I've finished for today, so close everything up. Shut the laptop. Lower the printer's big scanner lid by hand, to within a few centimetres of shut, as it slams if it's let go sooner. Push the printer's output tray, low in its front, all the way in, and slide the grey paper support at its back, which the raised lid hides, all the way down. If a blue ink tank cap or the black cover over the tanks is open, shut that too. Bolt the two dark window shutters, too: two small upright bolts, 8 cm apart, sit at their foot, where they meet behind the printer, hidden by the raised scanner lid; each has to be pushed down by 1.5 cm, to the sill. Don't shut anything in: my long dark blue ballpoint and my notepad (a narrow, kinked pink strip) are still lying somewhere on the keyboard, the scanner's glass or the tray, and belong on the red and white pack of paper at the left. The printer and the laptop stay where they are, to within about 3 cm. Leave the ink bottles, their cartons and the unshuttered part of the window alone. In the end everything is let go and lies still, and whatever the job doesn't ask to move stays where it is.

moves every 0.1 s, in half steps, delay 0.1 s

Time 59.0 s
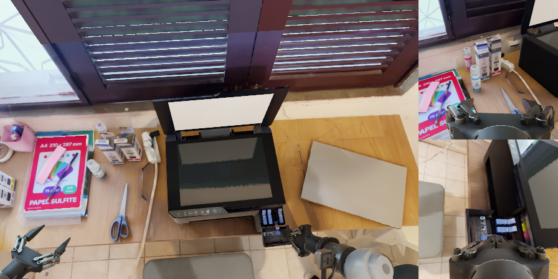C565 R553762295452579539500456590000e610706176 L390739291533557575591500460089e389721155

R502498492492494496500
R502498494494496498500
R500502494496496498500
R502506492496496498500e512478507
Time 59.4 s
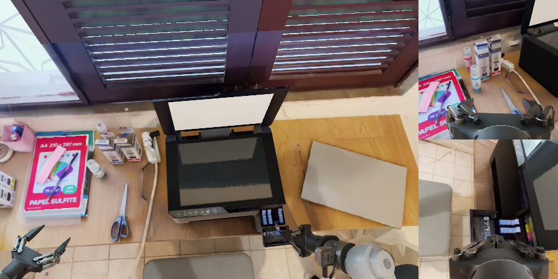C565 R553762294452581534497460591000e612705179 L390739291533557575591500460089e389721155

R503506490496496498500e514472507
R503506490494496498500
R501506492
R500506494496498498500
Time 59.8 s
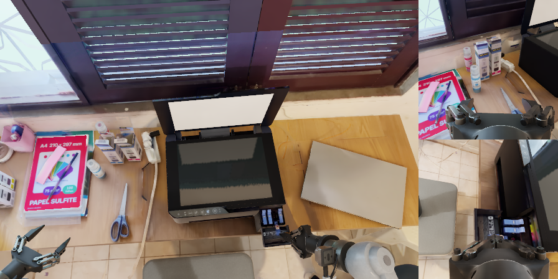C565 R554763292452582530494462592000e614701181 L390739291533557575591500460089e389721155

R501506492496496498500
R501506490
R501508492496496500500e510476507
R502510494e512474507
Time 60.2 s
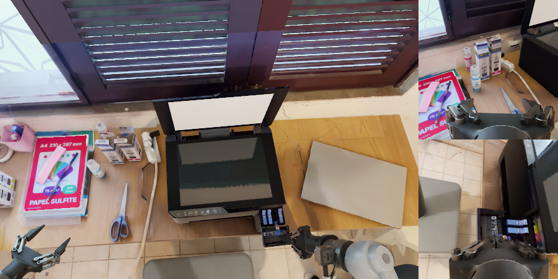C565 R554764291452583527492464593000e615700182 L390739291533557575591500460089e389721155

R502512496
R500510496
R500510496
R500512498
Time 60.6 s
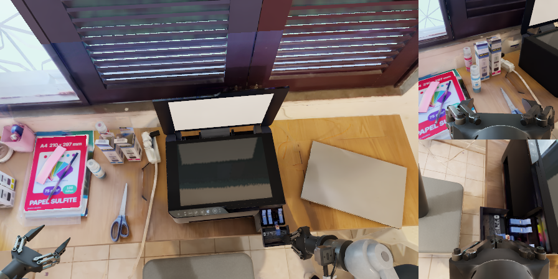C565 R554766291452584526491465593000e616698182 L390739291533557575591500460089e389721155

R500512498
R500512498
R500508498e504490504
R500510498e506490504
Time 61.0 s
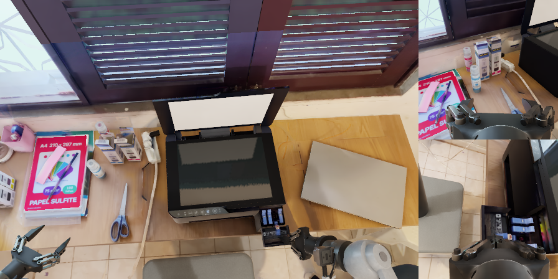C565 R554768291452584527491465593000e617697182 L390739291533557575591500460089e389721155

R500510498
R500508498
R500508498
R500510498
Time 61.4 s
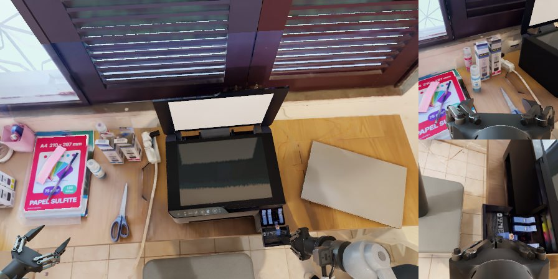C565 R554769291452584527491465593000e617696183 L390739291533557575591500460089e389721155

R500508498
R500508498
R500510498
R500500500
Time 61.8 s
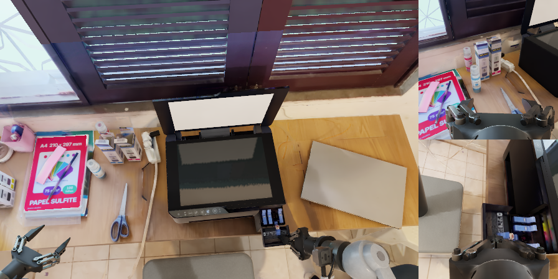C565 R554769291452583527491465593000e617696183 L390739291533557575591500460089e389721155

R500500500500500500500
R500498500
hold
hold
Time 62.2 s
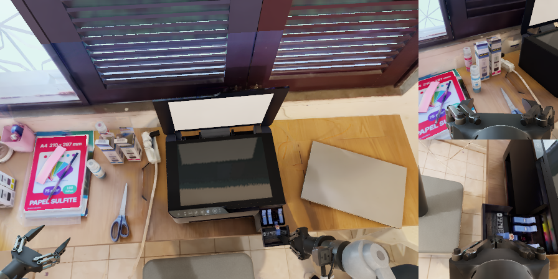C565 R554769291452583527491465593000e617696182 L390739291533557575591500460089e389721155

R500500504504500498500
R502500506510502499500
R500498506516502499500
R498500502518502499500
R496496502516502499500
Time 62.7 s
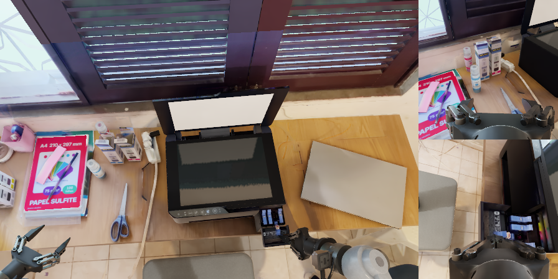C565 R554769292454581535490456589000e614697178 L390739291533557575591500460089e389721155

R498494502514504501500
R498488504510502501500
R498484504
R498482508
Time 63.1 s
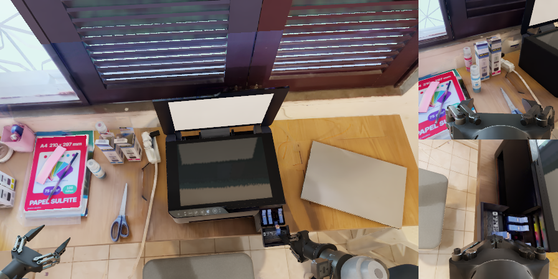C565 R554768293454579541492450586000e610698173 L390739291533557575591500460089e389721155

R497482512
R495488512
R495488514
R495486514
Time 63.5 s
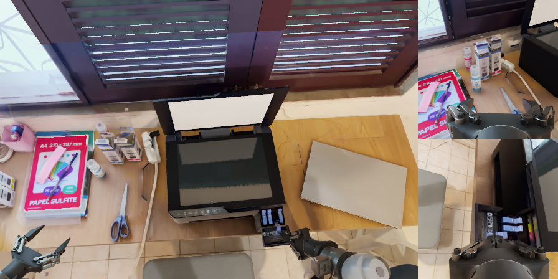C565 R554765295454579541492450586000e611698174 L390739291533557575591500460089e389721155

R497488512
R497492510
R499496510
R499496510
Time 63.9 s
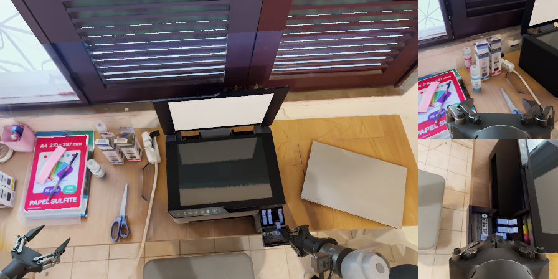C565 R553764297454579541492450586000e613698176 L390739291533557575591500460089e389721155

R499494510
R499494508
R500496506
hold
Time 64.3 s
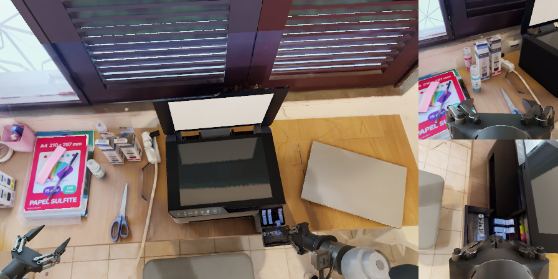C565 R553763298454579541491450586000e614699178 L390739291533557575591500460089e389721155

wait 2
R502500504
R501498508
R501498510
R499498510
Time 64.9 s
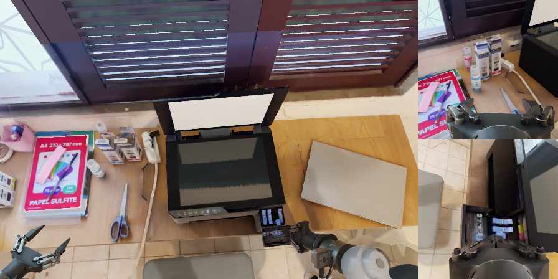C565 R553763299454579541491450586000e614699179 L390739291533557575591500460089e389721155

R500500506
R498500506
R498500508
R497500510
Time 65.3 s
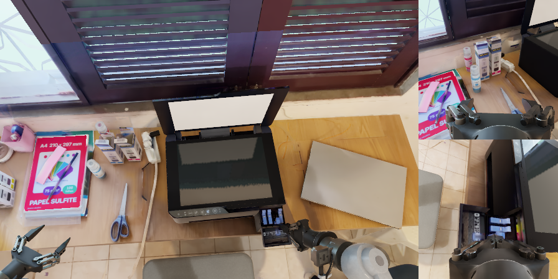C565 R553763301454579541491450586000e615699181 L390739291533557575591500460089e389721155

R499500512
R499500508
R499500508
R498502508
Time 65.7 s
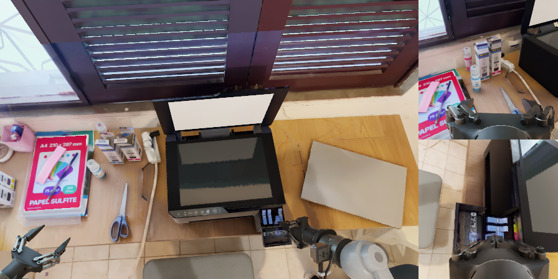C565 R553763302454579541491450586000e617698183 L390739291533557575591500460089e389721155

R497502510
R497502510
R500502506
R500502506
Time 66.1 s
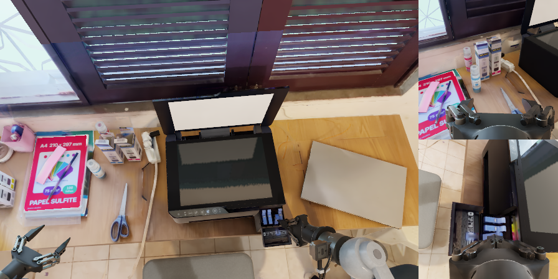C565 R553763304454579541491450586000e618698185 L390739291533557575591500460089e389721155

R499504508
R497504510
R498506508
R498504506
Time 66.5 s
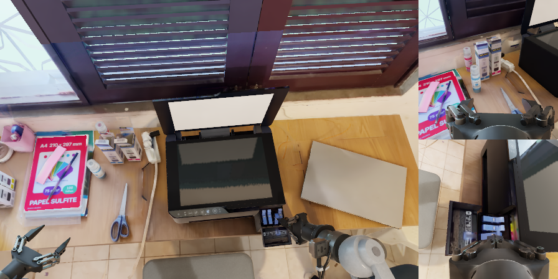C565 R553764305454579541492450586000e619698187 L390739291533557575591500460089e389721155

R500504504
R500506506
R499508508
R499508508
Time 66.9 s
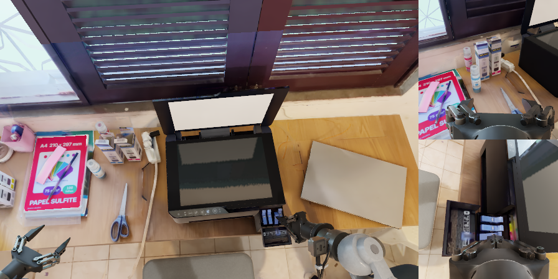C565 R552764306454578542492450586000e619698188 L390739291533557575591500460089e389721155

R500506504
R500506504
R500508504
R500510504
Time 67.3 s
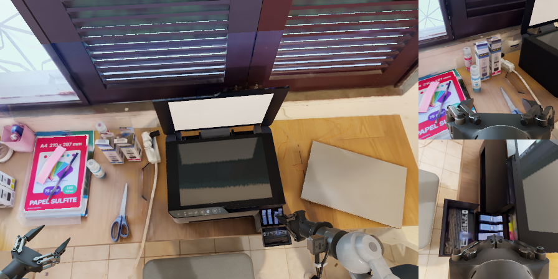C565 R552765308454578542492449586000e620698190 L390739291533557575591500460089e389721155

R500510504
R502510502
R502510502
R500508500
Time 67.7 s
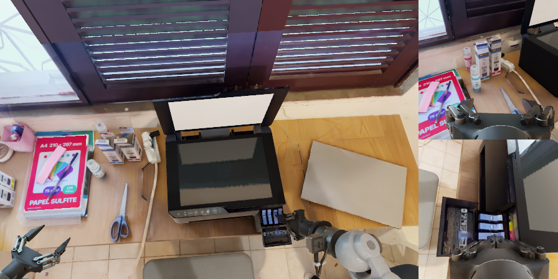C565 R552767308454578542492449586000e621697191 L390739291533557575591500460089e389721155

R500508500
R500510498
R500512498
R500512498
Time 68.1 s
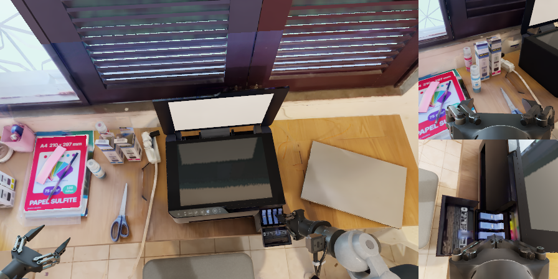C565 R552768309454578542492449586000e621697191 L390739291533557575591500460089e389721155

R500514496
R500500500500500500500
R500500500
hold
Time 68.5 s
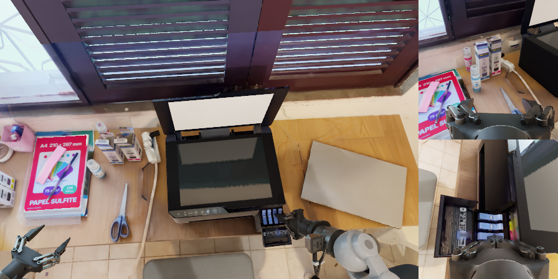C565 R552768309454578542492449585000e621697191 L390739291533557575591500460089e389721155

hold
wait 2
R502490492
R507478486
R514456475502500502500
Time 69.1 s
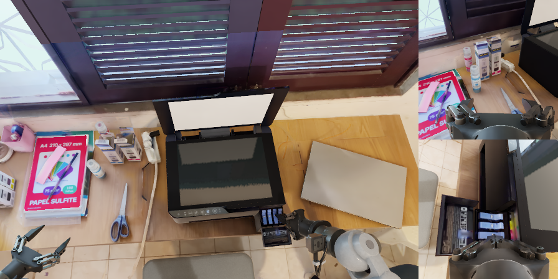C565 R553766308454578542492449586000e619698188 L390739291533557575591500460089e389721155

R520442465502502502500
R534450444503514514500
R541464424504520526500
R556486403500532536500
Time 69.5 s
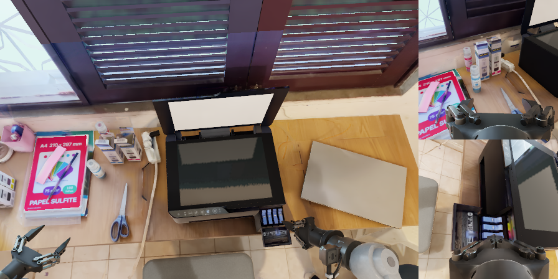C565 R557756297448572545500447585000e607700172 L390739291533557575591500460089e389721155

R565496396499538542500
R558526407499540544500
R545552425499540544500
R513580455499534542500
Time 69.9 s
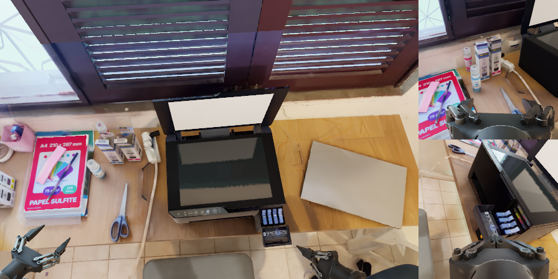C565 R566759280440554559535452580000e584703151 L390739291533557575591500460089e389721155

R495600480499532540500
R467576510500522528500
R452550525499512518500e480536505
R442518536501504508500e499522508
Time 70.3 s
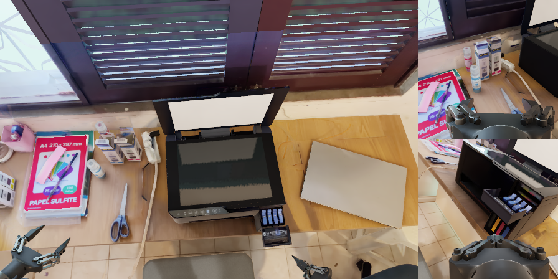C565 R563774279441544568555461574000e573710148 L390739291533557575591500460089e389721155

R440510536
R452498529
R469496520
R487498509e514490501
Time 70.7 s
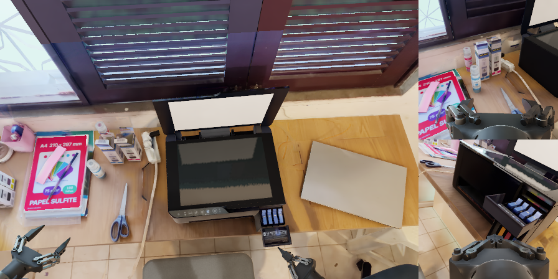C565 R553777285441543568557462573000e573713150 L390739291533557575591500460089e389721155

R494496504e516486501
R496498498
R496496500
hold
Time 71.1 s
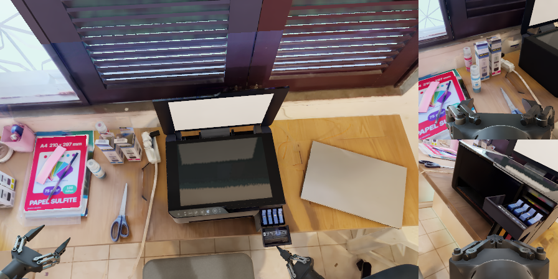C565 R553776286441543568557462573000e575713150 L390739291533557575591500460089e389721155

hold
hold
R500492502
R500486506
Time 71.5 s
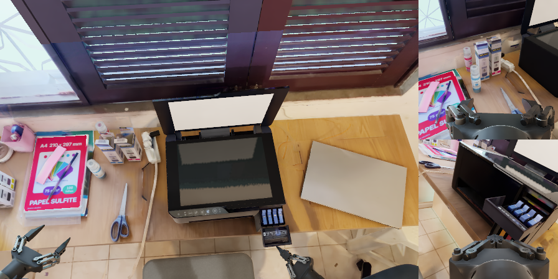C565 R552776286441542568557462573000e575712150 L390739291533557575591500460089e389721155

R499468510
R499452512e526470500
R497444514e532466500
R497446516
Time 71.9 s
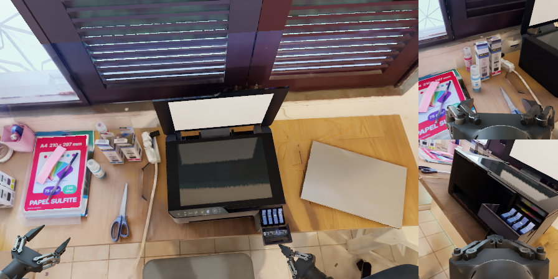C565 R552768288441542569558463573000e578709150 L390739291533557575591500460089e389721155

R496450526
R496456534
R493466544
R491474552
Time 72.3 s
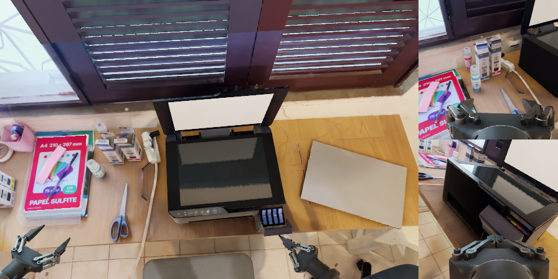C565 R552760293441543568558463573000e583708152 L390739291533557575591500460089e389721155

R491484554
R491494552
R494502536
R498504524
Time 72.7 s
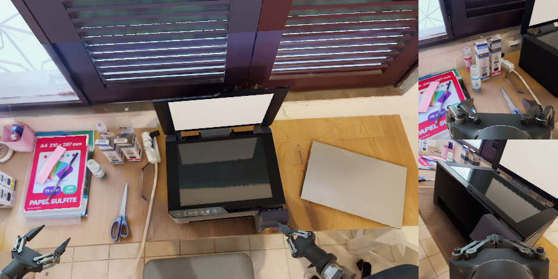C565 R550758303441542568557462573000e590712159 L390739291533557575591500460089e389721155

R501502512
R502502504
R502502502
hold
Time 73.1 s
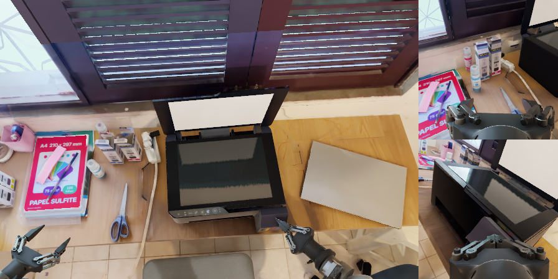C565 R550759305441542568557462573000e592714161 L390739291533557575591500460089e389721155

R504500502
R504502500
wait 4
R500502500
R500504502
R498504504
R498502506
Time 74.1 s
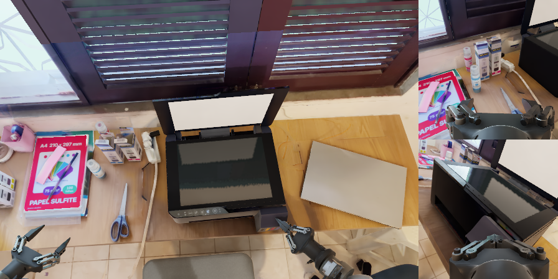C565 R550759305441542568557462573000e592714161 L390739291533557575591500460089e389721155

R498502506
R500504506
R500504506
R500500500
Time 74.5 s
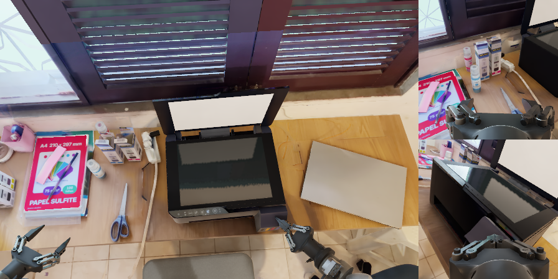C565 R550759306440542568557462573000e592715162 L390739291533557575591500460089e389721155

hold
R500500498
R500498498
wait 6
R514482499500500500540
R528466498500500500540
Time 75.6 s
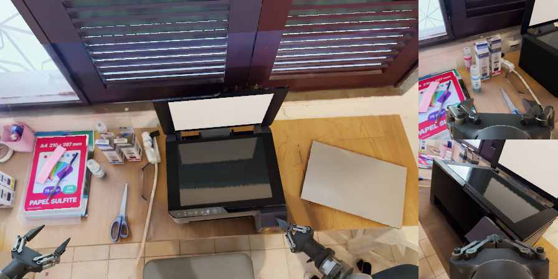C565 R551758305440542568557462573007e593714162 L390739291533557575591500460089e389721155

R550440505500498498540
R565418512500498498529
R555416546500494496516
R534424572498488496508
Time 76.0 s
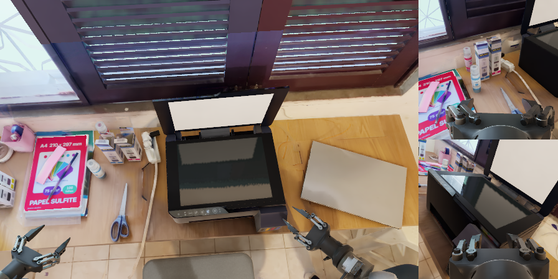C565 R561744308439543567557464574053e599711168 L390739291533557575591500460089e389721155

R510424597498482496500
R501424610498482498500
R495424616500480498500
R495426616498480496500
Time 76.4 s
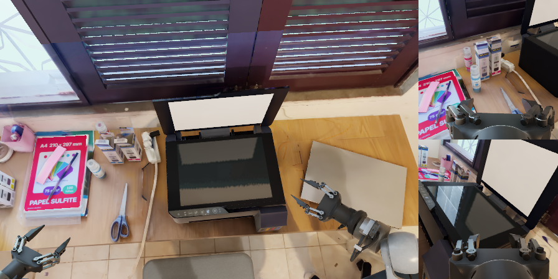C565 R562729328432543559548466581055e617706191 L390739291533557575591500460089e389721155

R495428616498480496500
R495428616498480496500
R497430616496482496500
R497428616496482496500
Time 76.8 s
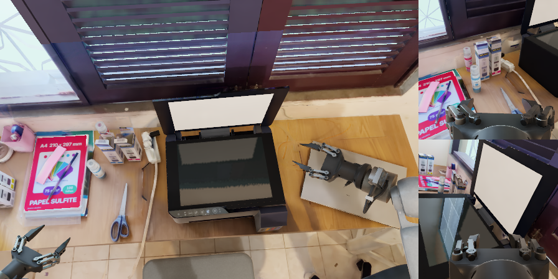C565 R562717347426545550539467586055e627693217 L390739291533557575591500460089e389721155

R495430616496482496500
R497434616496482494500
R493440612496482494500
R489444608496486494500
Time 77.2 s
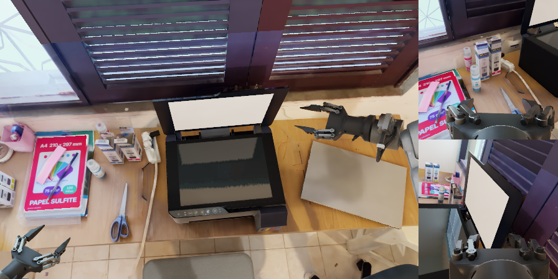C565 R561702368420545539527469591055e625671245 L390739291533557575591500460089e389721155

R469466574496492494500
R451482543496496496500
R443496514
R446498505
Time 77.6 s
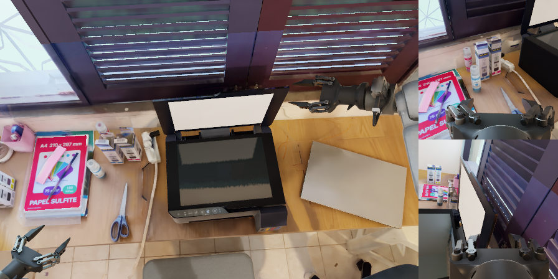C565 R555696381419548534522471593055e617660263 L390739291533557575591500460089e389721155

R456500497
R472498498
R488498499
R494498500
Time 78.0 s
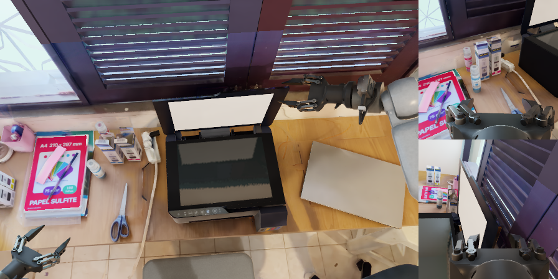C565 R548696381419548534522471593055e617660264 L390739291533557575591500460089e389721155

R498496500
hold
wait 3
R499502482504496498471
R502504464510490497471
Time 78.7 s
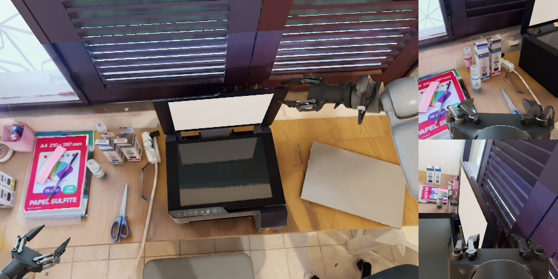C565 R547696381419548533521470593051e617660263 L390739291533557575591500460089e389721155

R510510435518484493475
R514518413523480487490
R512526403525480486488
R512530405527482486491
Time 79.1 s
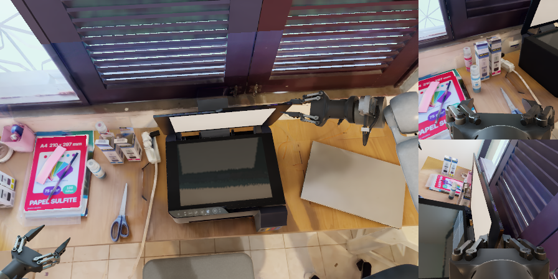C565 R549700365420552530504454589021e623666251 L390739291533557575591500460089e389721155

R512538409527486488492
R512544411529488488500
R509550416537498492500
R509554420544506499500
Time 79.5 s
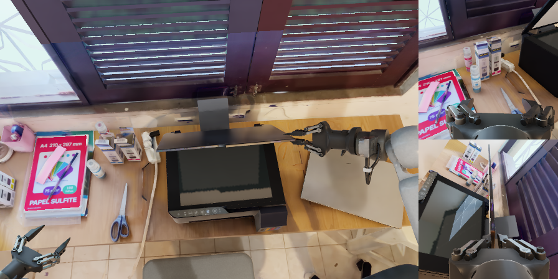C565 R551710349423554536491436576014e627682231 L390739291533557575591500460089e389721155

R509564422544508503500
R509572428544510503500
R506582434544510503500
R506588438542512505500
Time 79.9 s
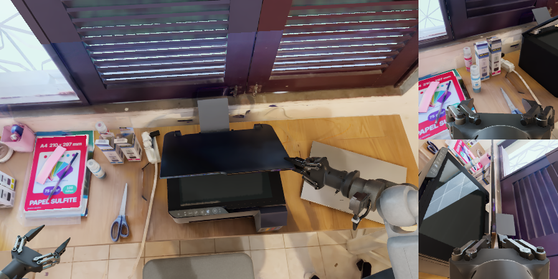C565 R553723336427539555492414550014e620707204 L390739291533557575591500460089e389721155

R505590448540512507500
R503588458540512508500
R502572472533512510500
R503560484527512512500e483484453
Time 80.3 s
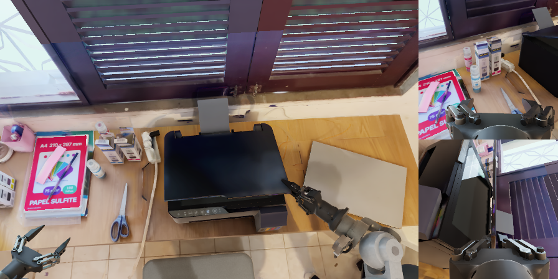C565 R553739328431518570497402522014e605724185 L390739291533557575591500460089e389721155

R501562482520506503500e502474474
R501564482514504501500
R501538490510504503500
R504520498506504504500e508490501
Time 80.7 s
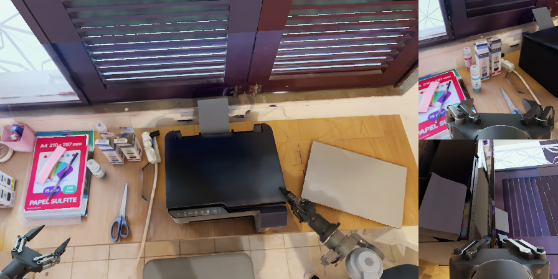C565 R553749325433509574498400510013e602724180 L390739291533557575591500460089e389721155

R502506500e524476505
R500510498
R500506498
hold
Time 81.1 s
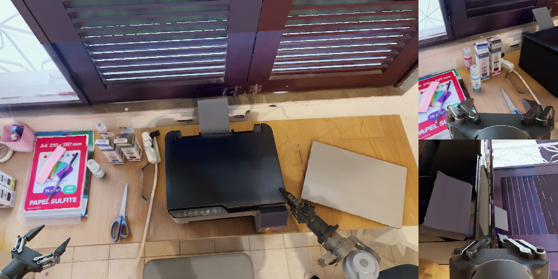C565 R553749325433507574499400508013e603724180 L390739291533557575591500460089e389721155

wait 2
R510500499
R518496499
R540496501e539452512
R556498502e551440519
